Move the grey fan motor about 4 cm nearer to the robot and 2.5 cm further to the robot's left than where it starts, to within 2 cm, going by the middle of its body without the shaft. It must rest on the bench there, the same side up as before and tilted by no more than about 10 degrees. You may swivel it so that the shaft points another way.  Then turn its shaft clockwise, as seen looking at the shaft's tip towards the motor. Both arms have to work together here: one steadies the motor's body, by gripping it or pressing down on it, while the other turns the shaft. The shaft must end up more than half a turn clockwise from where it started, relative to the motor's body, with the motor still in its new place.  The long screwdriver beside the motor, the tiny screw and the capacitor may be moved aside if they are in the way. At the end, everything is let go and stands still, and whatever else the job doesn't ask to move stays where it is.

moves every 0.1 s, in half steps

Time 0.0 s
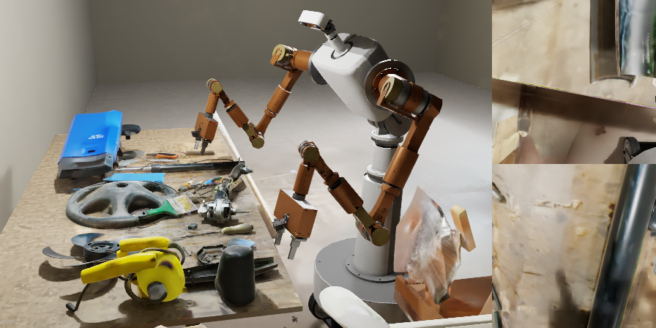C520 R446693797472595489466501594084e511690831 L523697582476596488466503594084e593691600

L496496511
R495494502 L489492517502502501500
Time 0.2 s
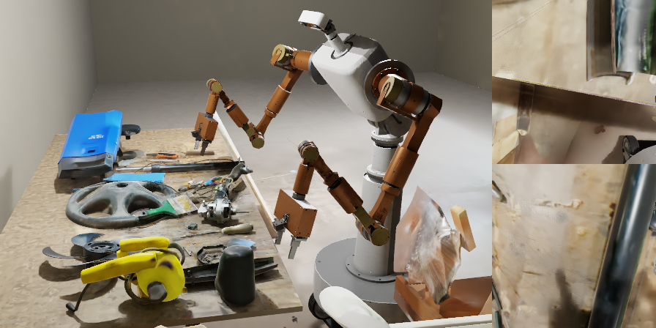C520 R446693797472595489466501594084e511690831 L523697583476596489466503594084e593691601

R496494501 L479486541504506499500
R497496501 L469478561506508500500
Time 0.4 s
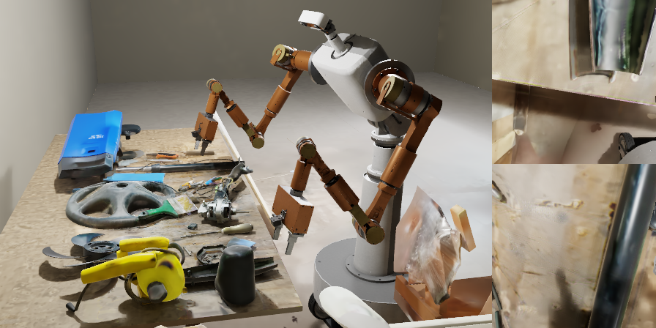C520 R446693797472595489466501594084e511690831 L522696588476597491467501595084e590691603

L452472591513512500500
L443470611517516500500
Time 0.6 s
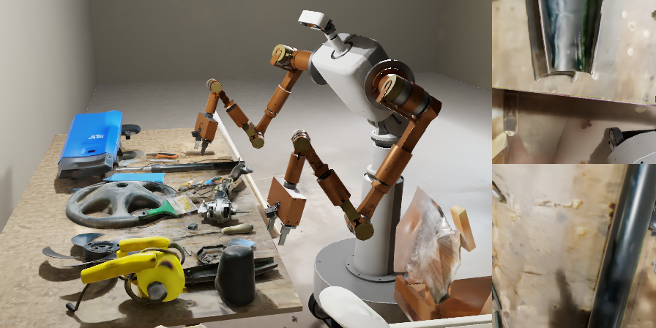C520 R446693797472595489466501594084e511690831 L518693597476597496471497596084e584690608

L435472617519520500500
L433476616522522499500
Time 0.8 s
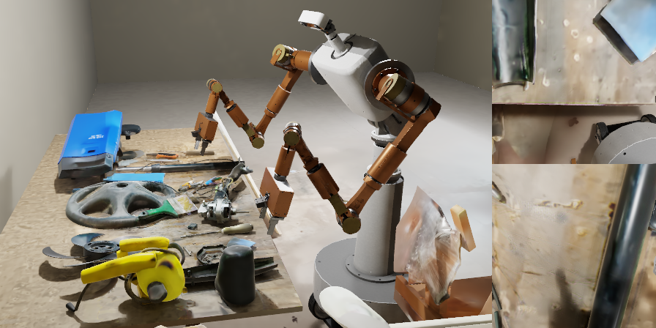C520 R446693797472595489466501594084e511690831 L509690613476597507481488597084e574688617

L432480618523522500500
L431482615523522500500
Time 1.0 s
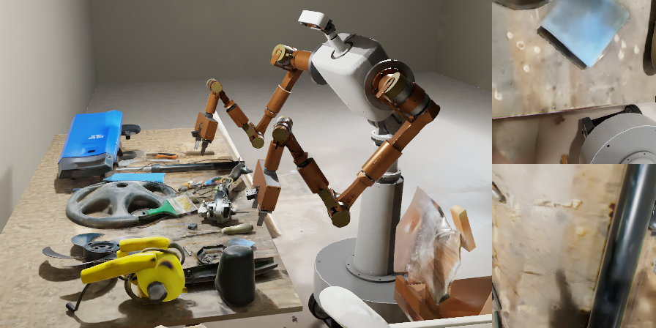C520 R446693797472595489466501594084e511690831 L504688623477596515487481597084e569686622

L429486615523522500500
L429488615523522500500
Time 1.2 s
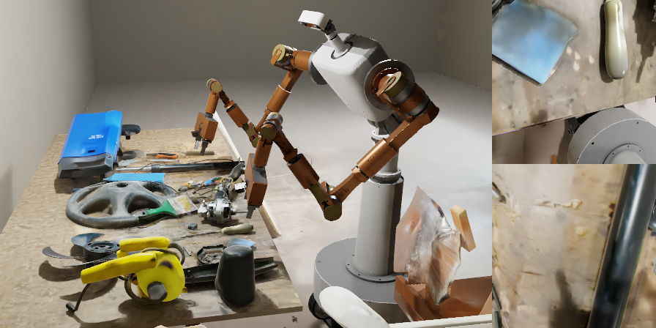C520 R446693797472595489466501594084e511690831 L496687638480594528496471595084e563683630

L429494615523522500500
L427500614522522499500
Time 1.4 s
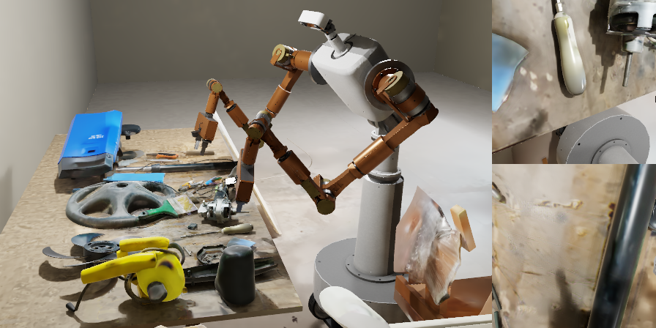C520 R446693797472595489466501594084e511690831 L488687651483591538504462593084e559680634

L437508599517518500500e471478511
L446512585515514501500e478484496
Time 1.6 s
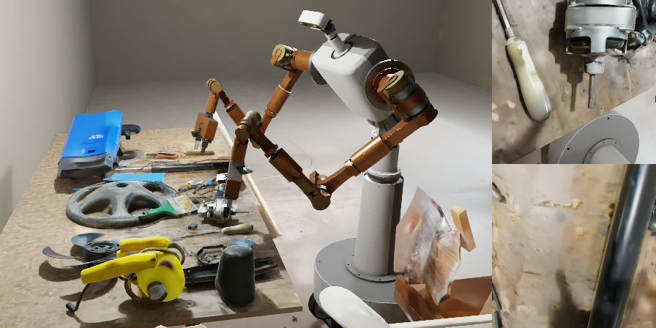C520 R446693797472595489466501594084e511690831 L482687662485588545510456589084e556678636

L459516562508510501500
L467516550504506499500
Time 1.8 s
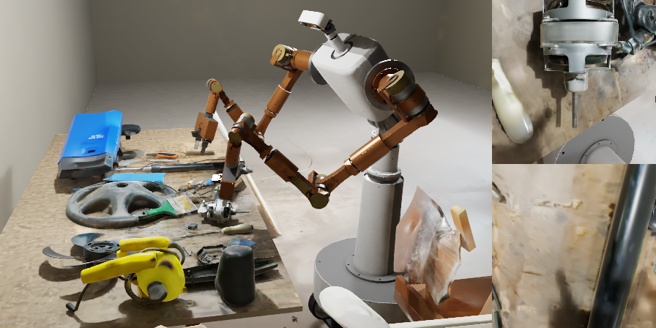C520 R446693797472595489466501594084e511690831 L478690668487587547512454588084e555677637

L478514531
L486510516e496498475
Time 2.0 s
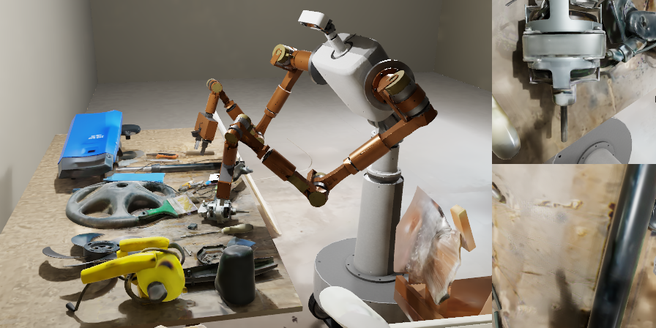C520 R446693797472595489466501594084e511690831 L477691672488587549513453587084e554676638

L492506506e497500471
L496504494
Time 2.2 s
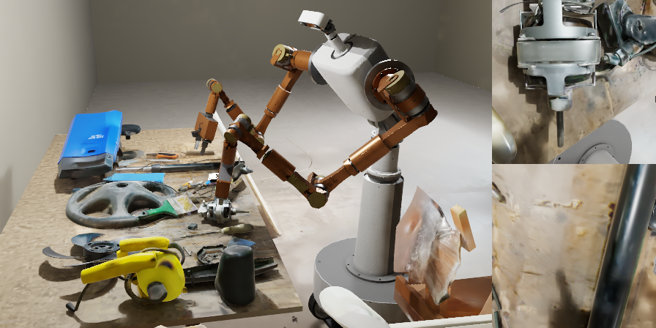C520 R446693797472595489466501594084e511690831 L476691673487586549513453587084e554676635

L496500494
L496500494
L498500495
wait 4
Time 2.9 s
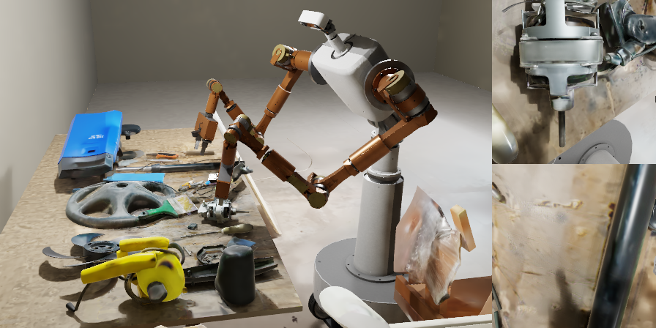C520 R446693797472595489466501594084e511690831 L476691672487587549513453587084e554676635

R498500493501498503460 L497506501
R498500489502496505460 L497514503
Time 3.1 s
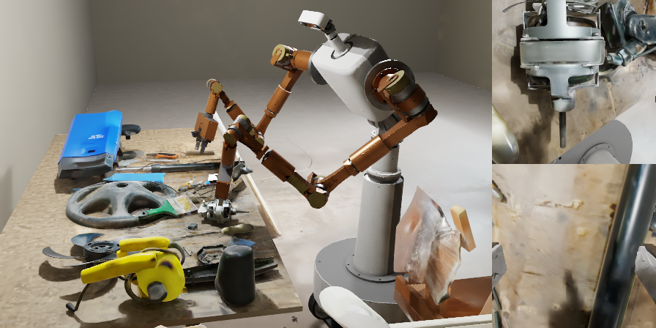C520 R446693796471595489465500594056e511690831 L476692672487587548513453587084e554676635

R494502476506492508468 L494528504
R491502467506490513484 L491540507e511510474
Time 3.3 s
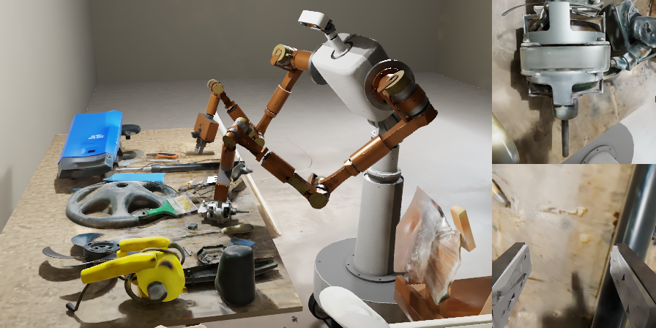C520 R445693793468594490463497593037e511691831 L475695673487587548514453587084e555677634

R490500452508486518493e500500506 L491548514e514510473
R489500441513482522500e496500505 L492550516502500501500
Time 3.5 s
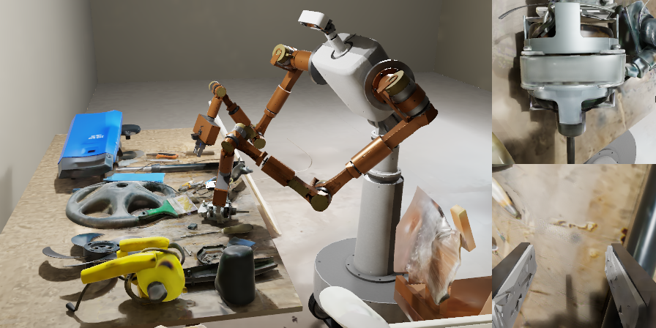C520 R444694790464593492459492591034e512691831 L474699674487587548513453587084e556677632

R492496427520476526500 L494544521
R496494416523472532500 L496540522
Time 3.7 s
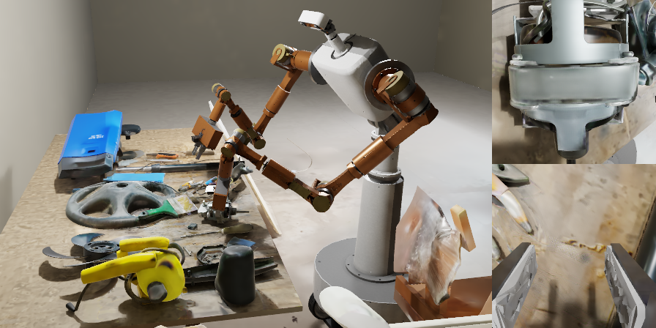C520 R443693780453588495451478584033e511691830 L473704677487586549514452587084e557679633

R511490410527470531500 L497534520
R524488411532470530500 L496530518e504502484
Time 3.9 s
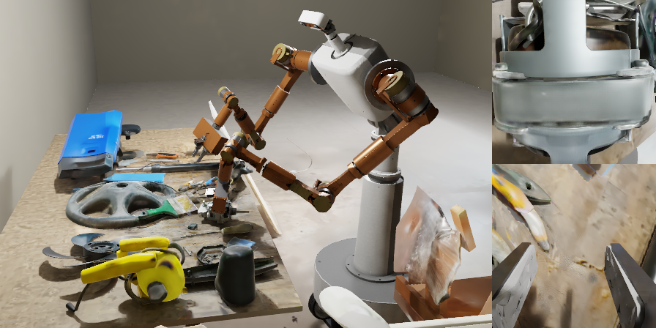C520 R445693770443582499445463575033e510691827 L472708679487586549514452587084e558679633

R536484413534470529500e510508444 L497524514e499500478
R546484419537470528500e526510435 L498520506
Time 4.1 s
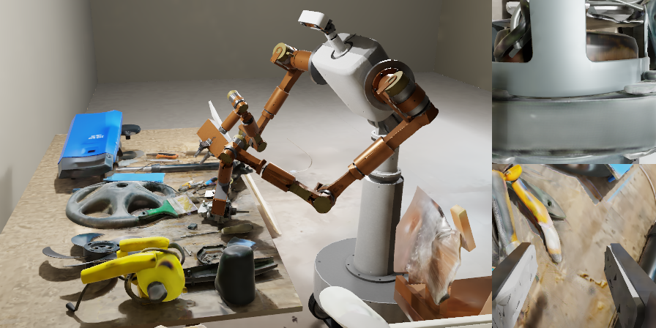C520 R449691762434575502442448563033e511692822 L472710680487586549514453587084e558679631

R560486422535472525500 L498514506
R564484427536472524500 L499508504
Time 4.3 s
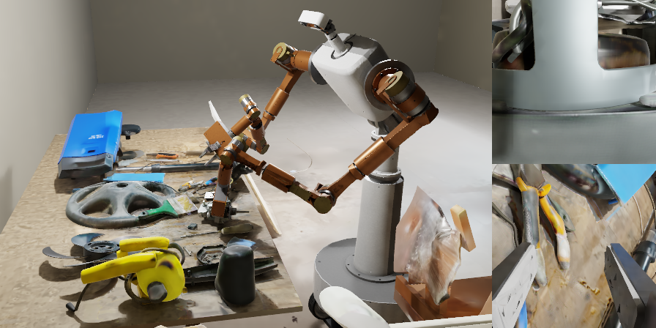C520 R455689754427568504442435549033e514693816 L472711681487586549513452587084e559679631

R569484433537472522500e542510447 L499504502
R572484435536472524500e561514448 Le497498480
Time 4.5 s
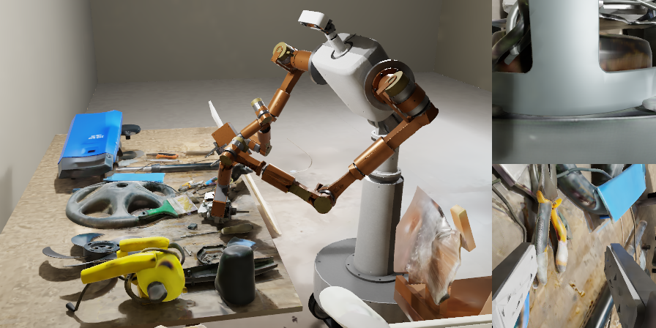C520 R462687747421561505444424533033e517693810 L472712681487586549514452587084e559679630

R580490437537472522500 L500500500500500500460e495496477
R579490441537472522500 L501502498498500499460
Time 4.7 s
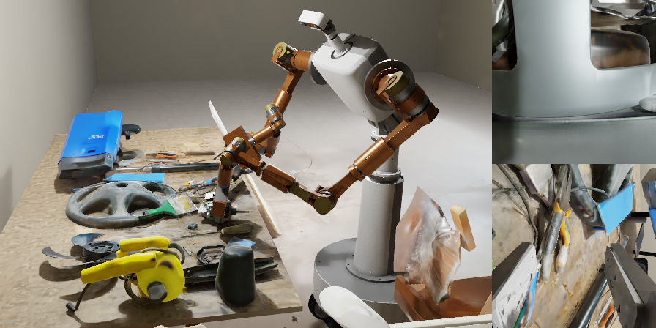C520 R471686740416553505448416515033e522694807 L472712681487586549514452587076e558679629

R577492439536470524500e561510473 L500500500500500500460
R577496439536470524500e579514482 L500500500500500500460
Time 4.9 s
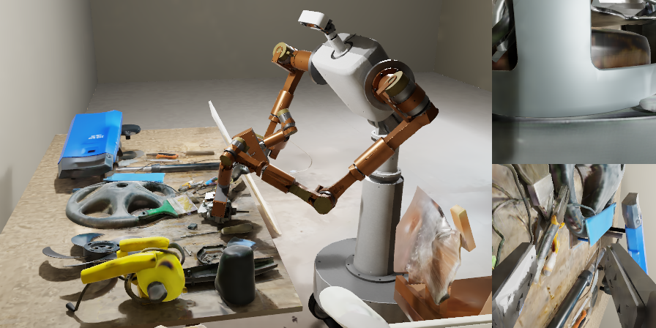C520 R478685734411545502455411498033e527695804 L472712681487586549514452587076e558679629

R579506439536470524500 L500492500500500500460
R575508438536472524500 L500480500e490492481
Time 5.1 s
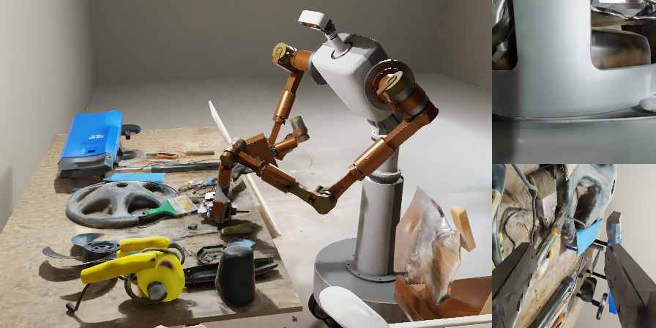C520 R487686728407537497464409481033e533696803 L473712681488586549513453587076e558679628

R572514436535470525500e559506496 L504480499500494500490e496496482
R569518433535470525500e569508503 L506480500500490500490
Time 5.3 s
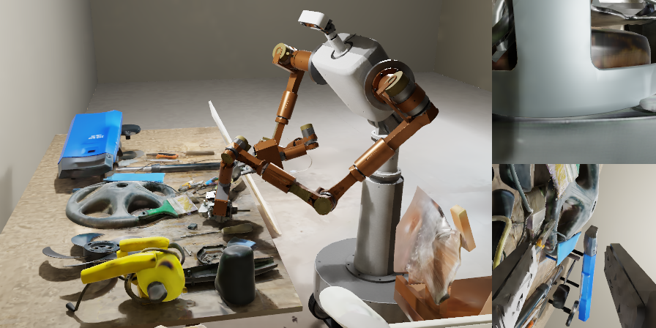C520 R494688721404528491477409465033e537696802 L473710680487587548510453588076e559679626

R566532434536470524500 L513484500500482500490
R558536434535470525500 L518488498500474500490
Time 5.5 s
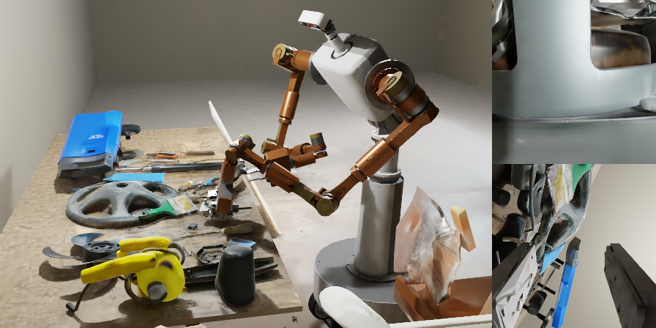C520 R501691714404522483489414451033e542697802 L474709680483587546503454589076e561681627

R548540438534474525500e541502504 L524494498500466500490
R542540441531476522500e553502506 L527498497502462501490
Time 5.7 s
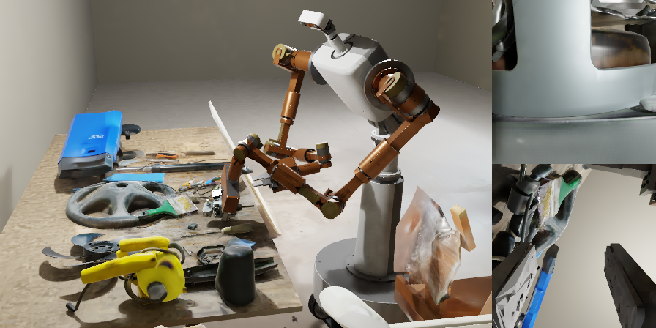C520 R505695707404515476502420440033e544697802 L477708679477587543491454588076e566684628

R537546450527480518500 L529502497502460501490e554530503
R530542453524480517500 L530506498500458500490e552526502
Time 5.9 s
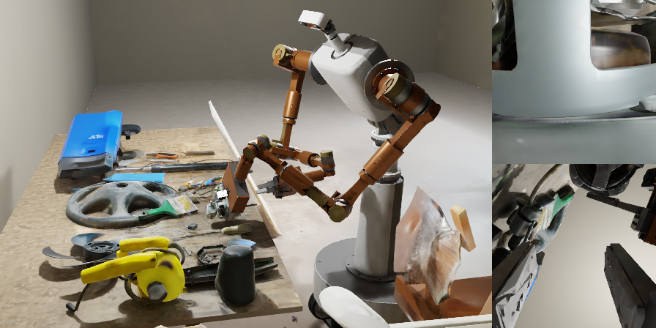C520 R509700702405511470512426433033e548697802 L480709678470587539476454586076e572687629

R522536457520482516500e530500504 L526508499500466500490
R518534462518486515500e544500507 L520510503502470501490
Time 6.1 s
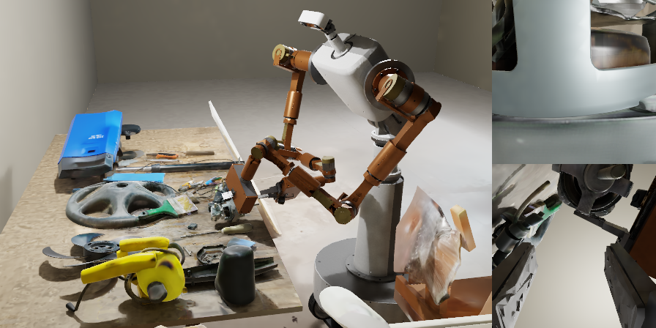C520 R511704697407508465521432430033e550697802 L482710678466587535466454582076e576689631

R519532471517488511500 L511510504502480501490
R516526474514488509500 L509512505500490500490e514506486
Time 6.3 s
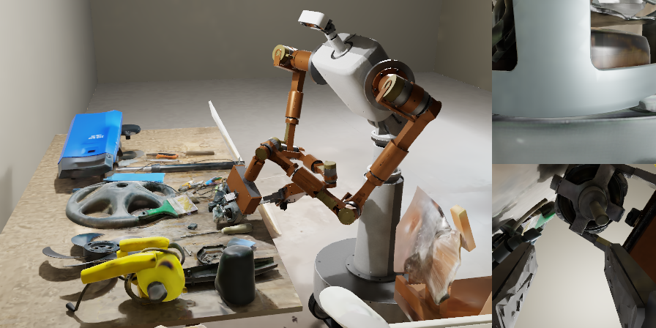C520 R513707695408506461526438427033e552697802 L483711678464587533461454580076e579690632

R510520478510490508500e531498507 L506510502e506502472
R506516483508494507500e543498509 L503512497
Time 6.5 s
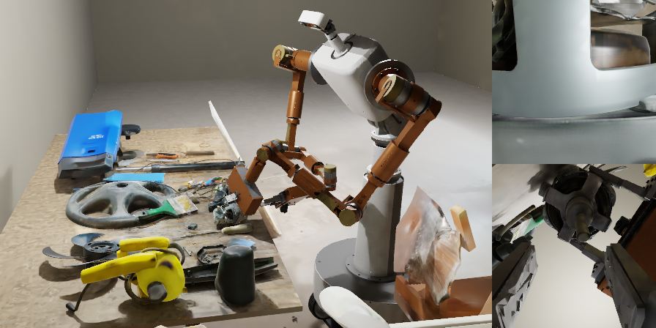C520 R513709692409505458531441426033e555696802 L484712678463587532460454579076e580690630

R509514493506496502500 L503508499
R505506493504496501500 L504508501
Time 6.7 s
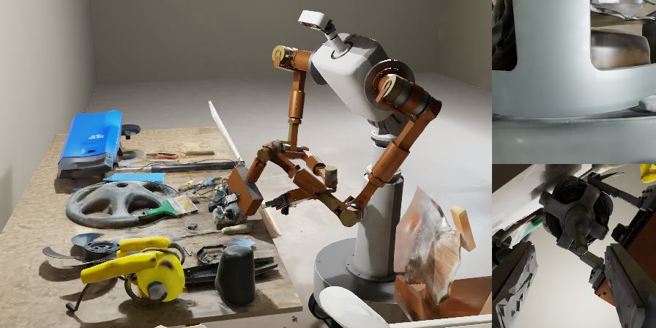C520 R514710691410505457532442425033e557696803 L484712678462587533460453579076e580690629

R501502496e524498504 L502504501
Re526498503 Le499498485
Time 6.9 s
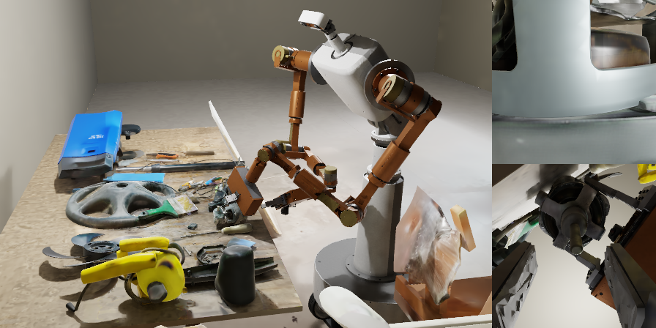C520 R514710691410505457533443425033e559696803 L484712678462587533460453579076e580690629

Le497498484
hold
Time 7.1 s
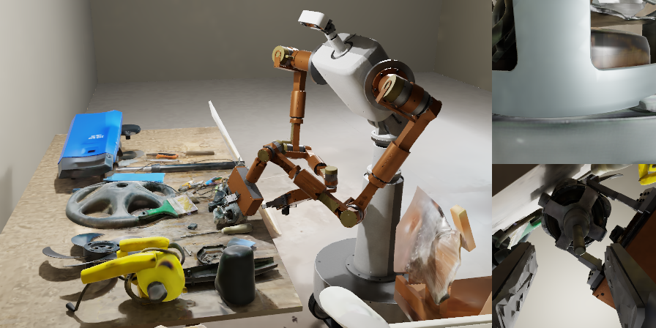C520 R514710691410505457533443425033e560696804 L484712678462586533460453579076e580690627

hold
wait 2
R491498495
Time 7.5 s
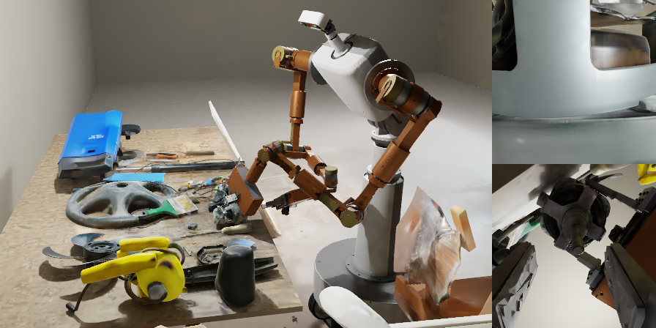C520 R514710691410505457533443425033e560696804 L484712678462587533460453579076e580690627

R483496489
R474494484e513496488
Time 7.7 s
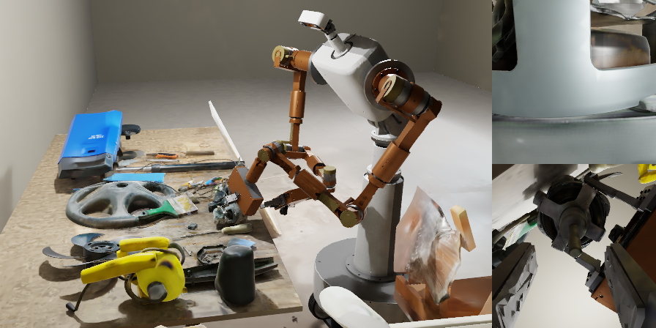C520 R512709689410504457533443425033e559696803 L484712678462587533460453579076e580690627

R469494480e515494486
R472498484500502500493
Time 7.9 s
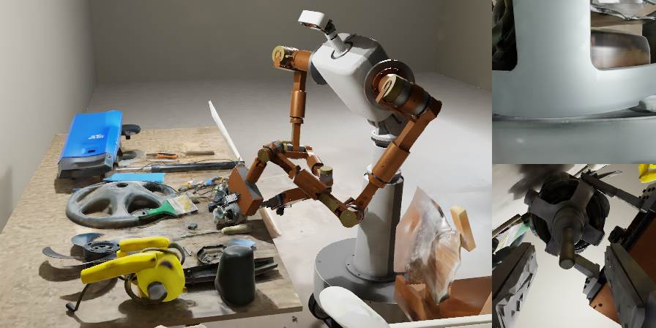C520 R509709688410504457534443425033e561696802 L484712678462587533460453579076e580690627

R475500487500502500493
R484498492500500500491
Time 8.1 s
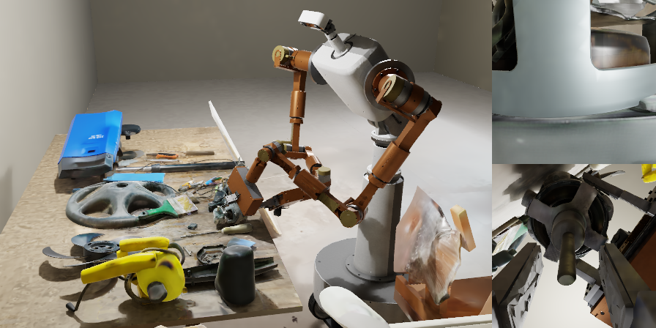C520 R506709686410504457533443425025e560695800 L484712678462587533460453579076e580690627

R489500496500500500492
R494500498500500500478
